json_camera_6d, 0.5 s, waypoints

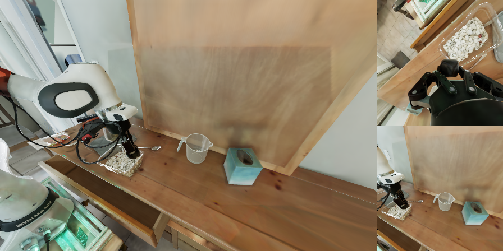R -241 111 519, 17 84 51, -49 -38 79, 57. Camera 536, 5 -82 -57
{"arm": {"position": [-0.241, 0.111, 0.519], "rotation": [-0.858, 0.381, -0.345, -0.486, -0.383, 0.786], "gripper": 0.057}}

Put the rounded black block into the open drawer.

{"arm": {"position": [-0.321, 0.084, 0.549], "rotation": [-0.376, 0.469, -0.799, -0.917, -0.065, 0.394], "gripper": 0.017}}
